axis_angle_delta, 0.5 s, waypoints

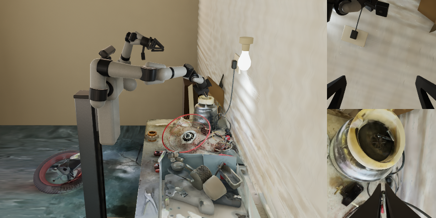R 550 180 227, 31 47 -83, 88 18 43, 5. L 273 242 498, 93 -2 -36, -9 95 -31, 89. Camera 475 -1756 837, -9 94 -34, 100 10 0

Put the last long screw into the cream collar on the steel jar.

right position: 0.8 7.6 -0.5; rotation: -0.09 -0.31 0.95 11.8; gripper: 0.0
